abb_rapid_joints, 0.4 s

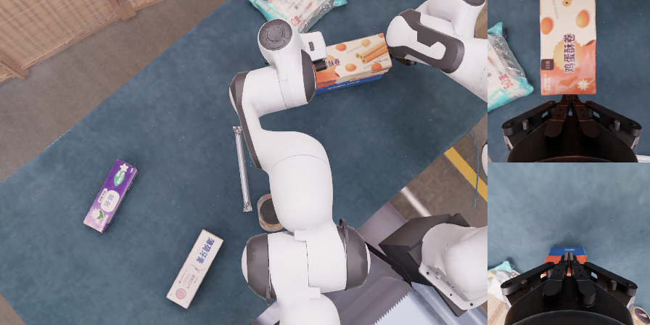R joints -19 17 -4 -131 28 145 22, 495 -437 89, 10 22 -97, -91 40 0, 2. L joints -32 49 -3 -77 -14 127 43, 595 -208 91, -10 -21 -97, -92 40 0, 1. Camera 342 156 1482, 11 -8 -99, -60 -80 0
T_ROB_R: MoveAbsJ [-19.2,17.3,-4.4,-130.6,27.6,144.8,22.2], vmax, fine, tool0;
T_ROB_R: g_MoveTo 1.5;
T_ROB_L: MoveAbsJ [-31.8,49.0,-3.0,-76.9,-14.0,127.1,43.0], vmax, fine, tool0;
T_ROB_L: g_MoveTo 1.1;

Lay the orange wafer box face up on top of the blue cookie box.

T_ROB_R: MoveAbsJ [-21.1,17.1,-4.7,-129.9,27.9,143.0,19.6], vmax, fine, tool0;
T_ROB_R: g_MoveTo 41.5;
T_ROB_L: MoveAbsJ [-29.8,47.7,-3.7,-78.7,-15.2,127.5,45.4], vmax, fine, tool0;
T_ROB_L: g_MoveTo 41.1;
